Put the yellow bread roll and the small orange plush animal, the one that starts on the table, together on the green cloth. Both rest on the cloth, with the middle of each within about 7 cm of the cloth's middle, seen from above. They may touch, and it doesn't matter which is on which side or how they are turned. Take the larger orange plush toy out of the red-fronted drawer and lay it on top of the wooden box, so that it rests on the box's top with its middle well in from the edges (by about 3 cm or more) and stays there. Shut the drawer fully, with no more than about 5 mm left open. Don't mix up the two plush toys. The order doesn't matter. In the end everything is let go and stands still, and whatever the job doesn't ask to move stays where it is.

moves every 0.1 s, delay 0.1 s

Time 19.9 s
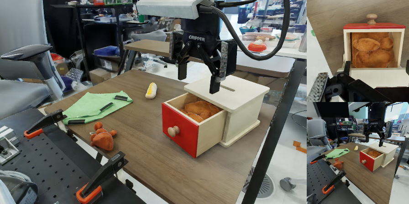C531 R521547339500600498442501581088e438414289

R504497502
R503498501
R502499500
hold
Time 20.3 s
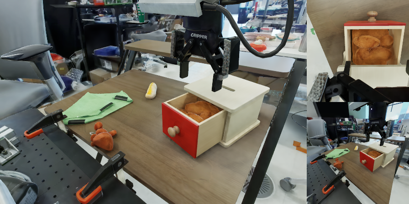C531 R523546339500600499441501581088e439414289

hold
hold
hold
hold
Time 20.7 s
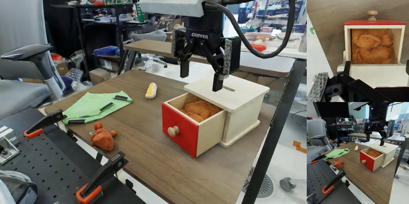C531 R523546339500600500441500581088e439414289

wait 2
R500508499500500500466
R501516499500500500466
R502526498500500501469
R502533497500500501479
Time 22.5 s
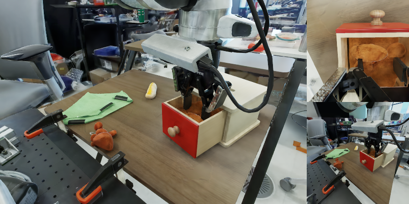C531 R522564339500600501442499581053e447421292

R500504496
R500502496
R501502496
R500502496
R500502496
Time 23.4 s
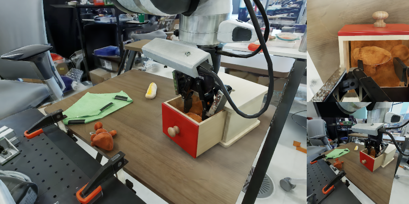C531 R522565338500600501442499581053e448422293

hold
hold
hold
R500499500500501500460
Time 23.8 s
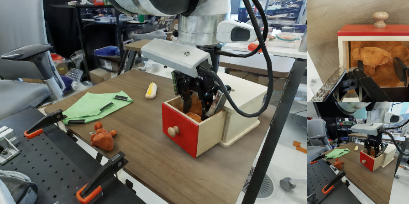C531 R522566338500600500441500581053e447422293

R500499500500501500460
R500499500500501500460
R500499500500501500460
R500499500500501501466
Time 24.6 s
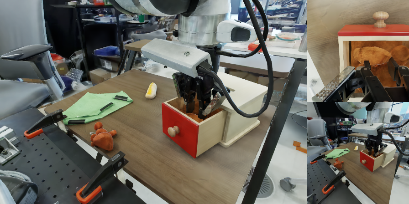C531 R522566338500600500441500581034e447422293

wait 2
R496497498
R492495495
R489493492
R486492491
R485491490
R486492491
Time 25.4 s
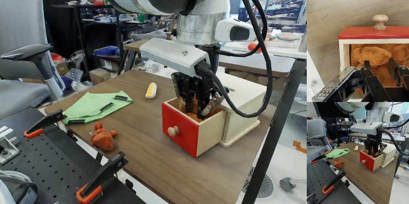C531 R521565337500600500442500581034e447421292

R487492491
R487492491
R487492491
R488493493
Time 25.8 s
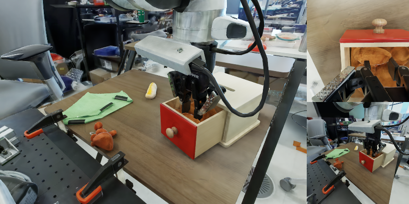C531 R519563335500600500442500581034e445419291

R490494494
R492496496
R494497497
R495497497
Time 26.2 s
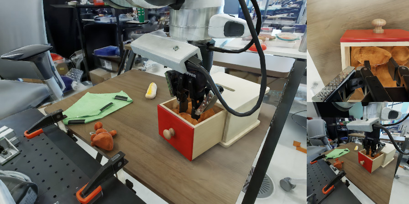C531 R517563334499600499442500581034e444418291

R495497498
R496497498
R497498499
R498499500
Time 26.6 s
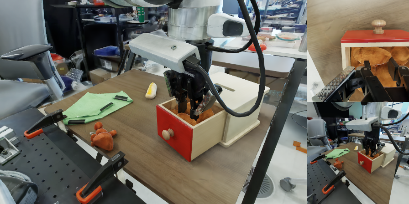C531 R516562334499600499442500581034e443417290

hold
hold
hold
hold
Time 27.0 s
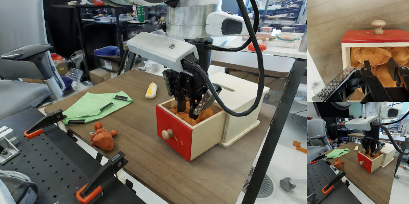C531 R516562333500600500442500582034e443417290

hold
R500493501
R499484500
R500467500
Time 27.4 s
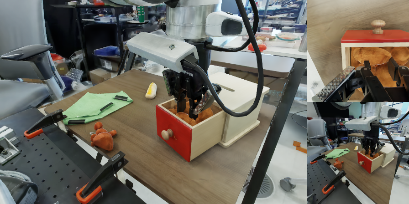C531 R516561334500600500442500581034e442416289

R499453499
R498441498
R498435498
R500437500
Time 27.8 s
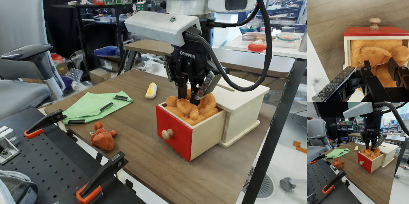C531 R517551334500600501442499581034e437412287

R502442502
R514459509
R526474517
R536489524
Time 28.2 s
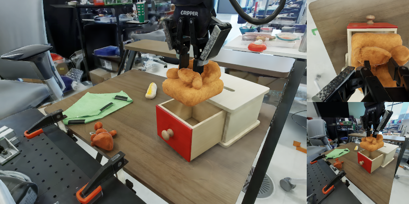C531 R517535335501600501442500581034e430407284

R543500529
R547508532
R549512533
R539511525498501502490
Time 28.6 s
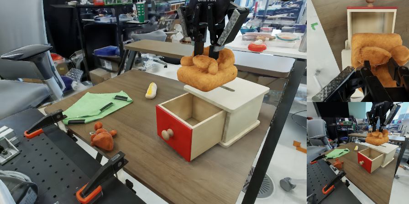C531 R526532341501600502441499581034e434410286

R536512523498501502490
R532511521497501502490
R530510521497501501490
R525508517497501501490
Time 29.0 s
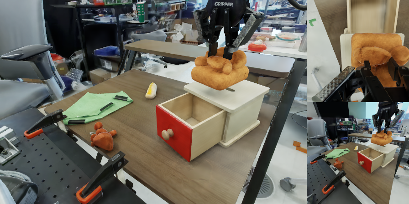C531 R535534347501600503441498581034e442416290

R520511514497501501490
R516513511497501501490
R514514509497501501490
R512513507496501501490
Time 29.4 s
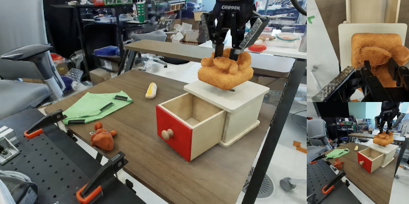C531 R539536350500600503441498581034e446420292

R510513506496501501490
R509512505497501500490
R508513504497501500490
R508513504497501500490
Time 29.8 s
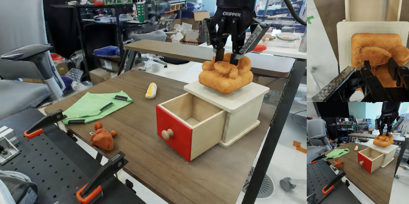C531 R540539351500600503441498581034e447422293

R509511504497501500490
R510508504497501499490
R510506504497501499490
R510505504497501499490
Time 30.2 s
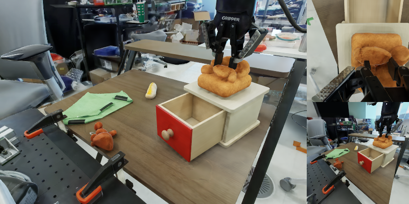C531 R539541350499600502441497581034e448422293

R509504504497501499528
R509504504497501499528
R508504503497501499528
R506504500497501499519
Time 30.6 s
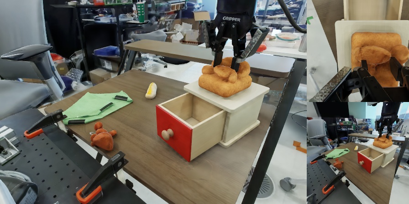C531 R540541352499600502441498581047e449423294

R503502498497501500511
R501500497
R500499498
R499498498
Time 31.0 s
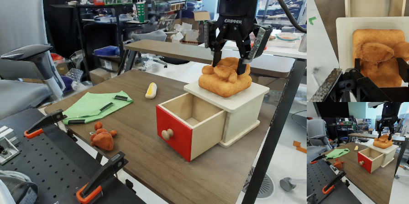C531 R542542352500600500442500581062e450425295

R499499499
R498499499
R498499499
hold
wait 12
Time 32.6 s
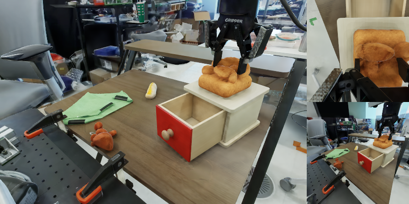C531 R542542351500600499442500581062e450425295

hold
hold
hold
hold
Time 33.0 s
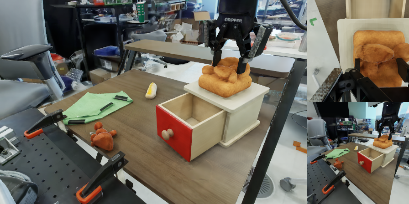C531 R541542351500600499442500581062e449424295

hold
R501492501
R501482501
R491479495
R482479489501500500500
R470488481
R461497475
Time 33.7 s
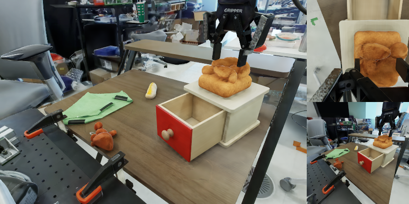C531 R539537349500600499442501581062e446420293

R458505473502500499460
R459510472502500498460
R459513473503500498460
R461514473503500498460
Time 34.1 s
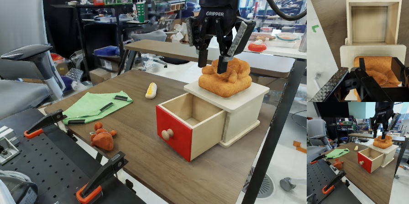C531 R528539342499600498442501581044e440414289

R462515473503500497461
R463515473503499497471
R464515473503499497480
R465514473503499497490
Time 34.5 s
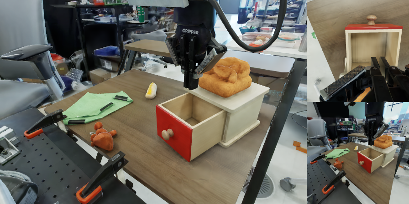C531 R516544334499600498442501582005e434410286

R467514474503499497500
R468515474503499497500
R472520476503499497500
R475524478503499497500
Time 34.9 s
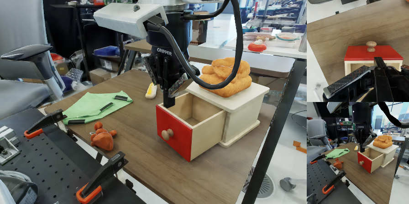C531 R503551326500600499442501582000e429407283

R482531482503500497500
R488537486503500497500
R495542491503499497500
R501547494502499498500
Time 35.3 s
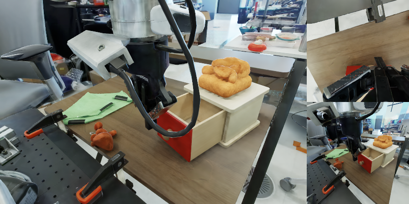C531 R495560320501600501442500582000e430408283

R513541502502499497500
R525533509503499495500
R536521517504499494500
R544512523504499493500
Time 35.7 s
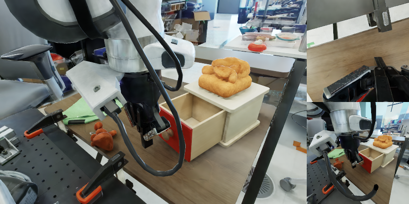C531 R495570321503600503442499582000e437412286

R549507527505499492500
R550505529505499492500
R548506530505499492500
R547507530505499493500
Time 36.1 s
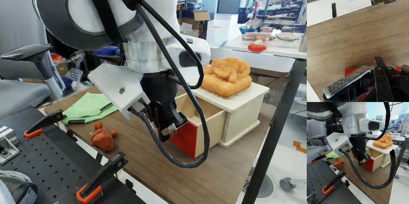C531 R504570326508600506442500582000e441415288

R537507524504499494500
R535508523504499495500
R533507521503499495500
R532506521503500495500
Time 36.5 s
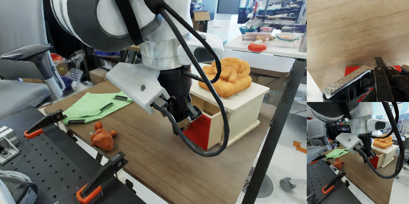C531 R512570332512599509442500581000e444418290

R529506518503500496500
R526506516503500496500
R524506514502500497500
R523506514502500497500
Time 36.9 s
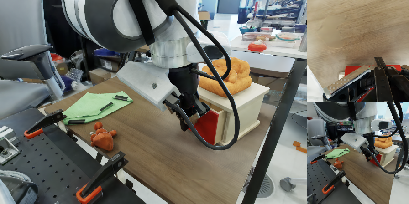C531 R516570335514598510442500581000e446420291

R521506513502500497500
R520506513502500498500
R520506512
R520505513
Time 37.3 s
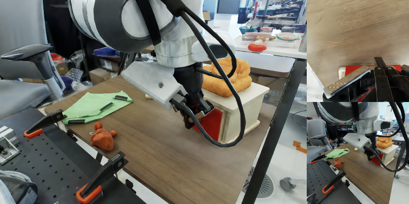C531 R519570336515598511442500581000e447421292

R518505511
R515505509
R513506507
R511506506
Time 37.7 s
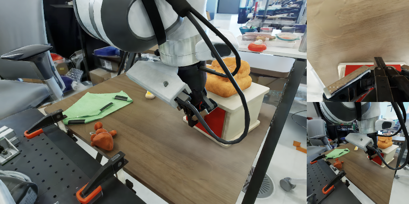C531 R521570338516598512442500581000e448422292

R511506506
R511505506
R510505505
R507504504
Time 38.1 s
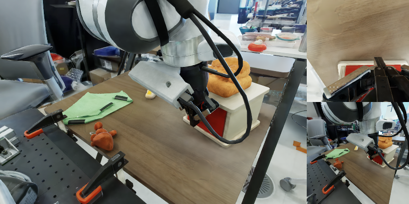C531 R523571339517598512442500581000e449423293

R504503502
hold
hold
R500497500
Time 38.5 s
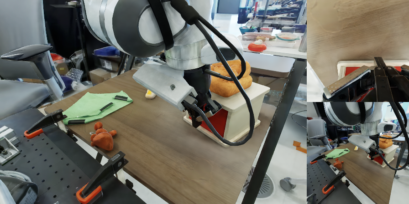C531 R524572339516598512442500581000e450424293

R499497499
R499497499
R499497499
R499497499
R499497499
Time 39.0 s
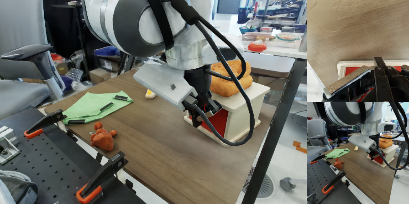C531 R524572339516598512442500581000e450424293

R499498499
R499498499
R493496495
R486494490499499501500
R476492487495497505500
R467491484492495510500
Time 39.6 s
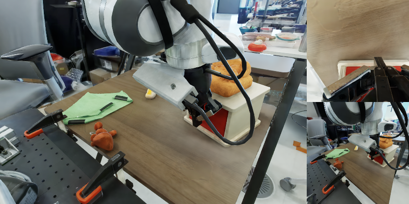C531 R523571339516598512441500581000e449423293

R458490487489494513540
R454490491488494514540
R450491493487493515540
R449493494486492515540
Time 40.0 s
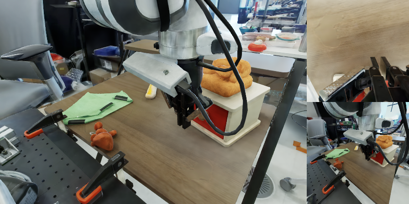C531 R513569336502600504438498578017e445419292

R449494494485491515540
R452495494485491515540
R455495494485491515540
R458495493484491515537
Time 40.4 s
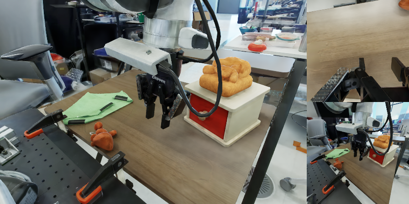C531 R495566336482598489431495573058e441417293

R459496493484491515528
R460496493484490515519
R462498493484490514510
R467501494485491512500
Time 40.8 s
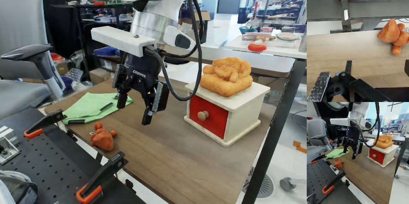C531 R480562335466591475426491567086e440417296

R477505494487493509500
R483507494489494507500
R487508494490494506500
R490507494490495505500
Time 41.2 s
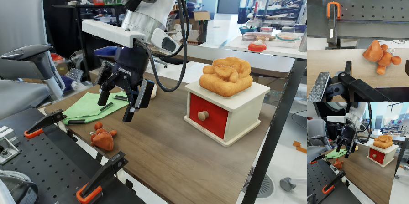C531 R471561335458584465424489564086e440418298

R492507494491495504500
R495507495492496503500
R499508495493496501500
R499508495493496501500
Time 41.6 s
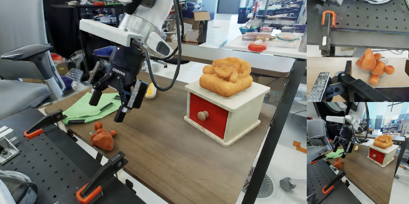C531 R467561335455580461423487562086e441420300

R499508495493496501500
R498507495493496501500
R499508495494497500500
R502508495495497499500
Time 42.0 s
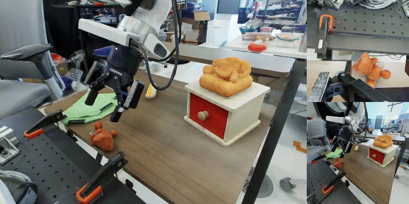C531 R464560335452577458422486561086e441421301

R504508495495498498500
R506508495495498498500
R506508495496498498500
R506509495496498498500
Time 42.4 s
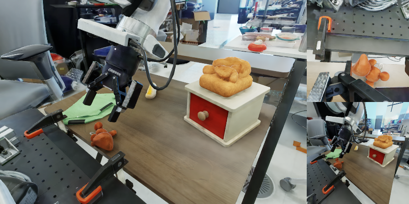C531 R464560335452576457422485561086e442421302

R506509495496498498500
R506508495496498498500
R505506497496499498500
R503503498497500498500
